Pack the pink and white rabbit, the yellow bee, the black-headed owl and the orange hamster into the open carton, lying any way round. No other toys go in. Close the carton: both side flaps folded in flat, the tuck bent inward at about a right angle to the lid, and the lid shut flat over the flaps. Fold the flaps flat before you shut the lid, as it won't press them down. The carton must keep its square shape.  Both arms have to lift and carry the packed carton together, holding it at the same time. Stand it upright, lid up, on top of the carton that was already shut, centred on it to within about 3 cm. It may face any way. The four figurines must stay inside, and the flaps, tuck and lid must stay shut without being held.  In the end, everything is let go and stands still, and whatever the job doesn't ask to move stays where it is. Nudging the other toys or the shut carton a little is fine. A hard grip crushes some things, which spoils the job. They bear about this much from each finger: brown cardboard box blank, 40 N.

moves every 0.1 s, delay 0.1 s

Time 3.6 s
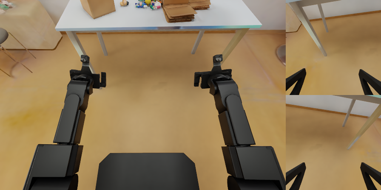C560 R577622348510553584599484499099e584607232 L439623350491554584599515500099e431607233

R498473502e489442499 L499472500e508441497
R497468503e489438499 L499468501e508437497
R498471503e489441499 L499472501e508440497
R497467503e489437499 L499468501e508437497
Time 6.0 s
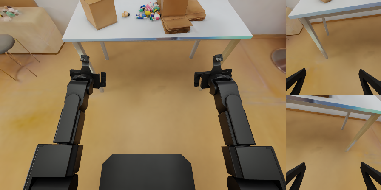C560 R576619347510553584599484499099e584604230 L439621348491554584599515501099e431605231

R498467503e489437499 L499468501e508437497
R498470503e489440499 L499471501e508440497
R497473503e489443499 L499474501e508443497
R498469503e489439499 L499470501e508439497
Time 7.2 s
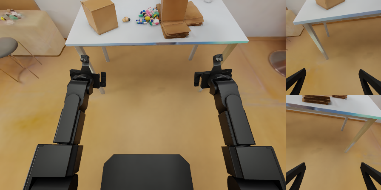C560 R580620348510553584599484499099e587605231 L443621349492554584599515500099e434606232

R497468503e489438499 L499468501e508437497
R497472502e489441499 L499472501e508441497
R497467503e489437499 L499468501e508437497
R497471503e489440499 L499471501e508440497
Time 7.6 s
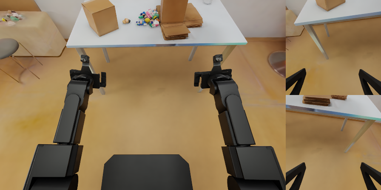C560 R570620350510553584599484498099e578605233 L433621351492554584599515500099e424605235

R497473503e489443499 L499474501e508443497
R497469503e489439499 L499470501e508438497
R498473502e489442499 L499473500e508442497
R498468503e489438499 L499468501e508438497
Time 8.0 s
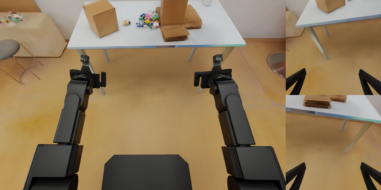C559 R580622355510553584599484499099e587607238 L442623356492554584599515500099e433607239

R498471503e489441499 L499472501e508441497
R498467503e489437499 L499468501e508437497
R498470503e489440499 L499471501e508439497
R498473503e489443499 L499474501e508443497
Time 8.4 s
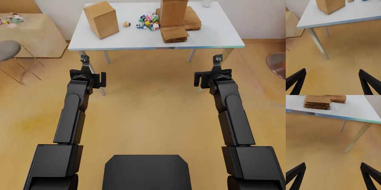C560 R575622347510553584599484499099e583607230 L438623348491554584599515500099e429607231

R498469503e489439499 L499470501e508439497
R498473502e489442499 L499473501e508441497
R498469503e489438499 L499468501e508438497
R498472502e489441499 L499472501e508440497
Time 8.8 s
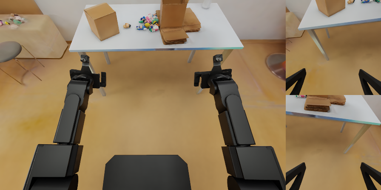C561 R571618346510553584599484499099e578603229 L434619347491554584599515500099e425604230

R498467503e489437499 L499467501e508437497
R498471503e489440499 L499471501e508440497
R497473503e489443499 L499474501e508443497
R498469503e489439499 L499470501e508439497
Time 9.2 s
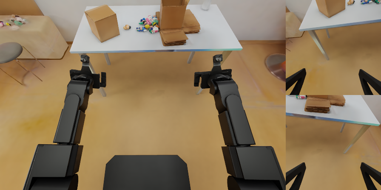C560 R579617352510553584599484499099e587602235 L441618352491554584599515501099e433603235

R498473502e489442499 L499473500e508442497
R498475503e489445499 L499475501e508445497
R498478503e489448499 L499479501e508448497
R498482502e490451499 L500482500e508451497
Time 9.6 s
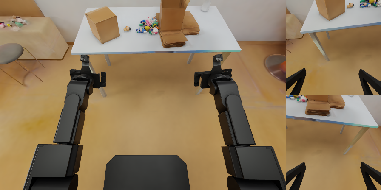C560 R577619350509552585599484500099e586605233 L440621349491553584599515502099e433605232

R499484501e491454499 L500484499e508454497
R498484501e491457499 L500484499e507456497
R497484501e491460499 L500484500e507459498
R498484501e492463499 L501484500e507462498
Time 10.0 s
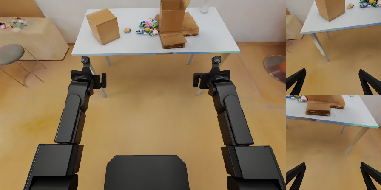C561 R574621348510553584599484498099e580604230 L437622351493553585599515499099e427604233

R500483500e494465499 L501484499e507465498
R500483500e495468499 L502484499e507468498
R500483500e496470499 L501484500e505471499
R500484500e496473499 L501484500e503473499
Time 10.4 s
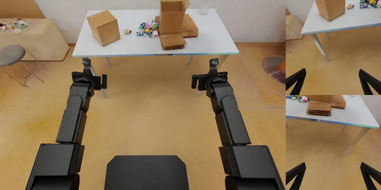C560 R575626349509553585599484500099e582606232 L438626350492553585599515500099e431606233

R501484499e498476499 L501484500e502476499
R501484499e498479499 L501483500e502479499
R501484499e499481499 L501484500e501481499
R501487499e499484499 L500486500e501484499
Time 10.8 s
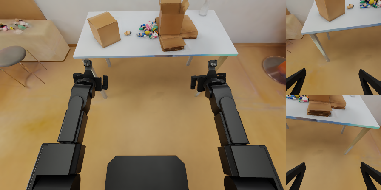C561 R576627351509553584599484499099e582605233 L440628353492553584599515499099e432606236

R501490499e499487499 L500490500e501487499
R501493499e499490499 L500492500e501490499
R501496499 L500495500
L500497500
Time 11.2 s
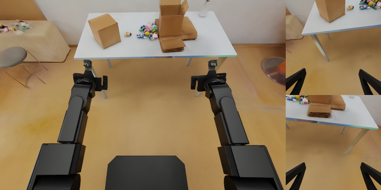C560 R575628350510553584599484499099e581606233 L439629353492553584599515499099e431606235

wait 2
L496499498e496499497
L484497492e484496491
L468494483501502501500e465490482
L449486475502504503500e445481473
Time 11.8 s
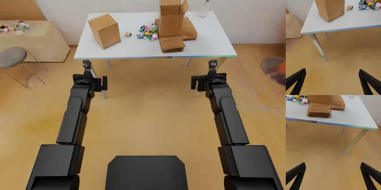C560 R575628351510553584599484499099e581606233 L438629351495554584599512498099e427605233

L442477469502506504500e433471468
L445467467503508505500e428460466
L454459465502511504500e425448467
L467454464500515504500e426437471
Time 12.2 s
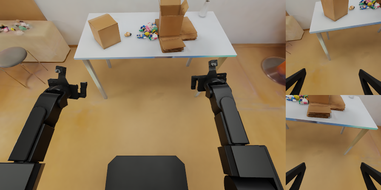C560 R575628351510553585599484499099e581606233 L418622339502553585599512490099e404593222

L481450465499518503500e432428477
L496450467498519502500e439421486
L508454468496520502500e449419494
L520460468493520500500e459422502
